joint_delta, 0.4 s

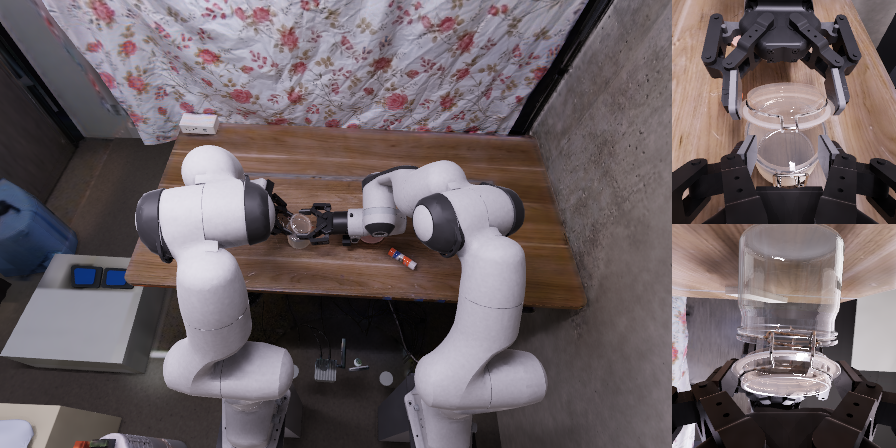R joints 4 39 17 -118 101 115 -27, 491 164 104, 1 99 -14, -100 0 -5, 78. L joints -3 21 14 -127 -55 116 100, 494 204 96, -7 -70 -71, -100 8 2, 50. Camera -146 45 1141, 53 0 -85, 4 -100 2

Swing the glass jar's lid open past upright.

R485477487477479489510507 L497489500483479516498501
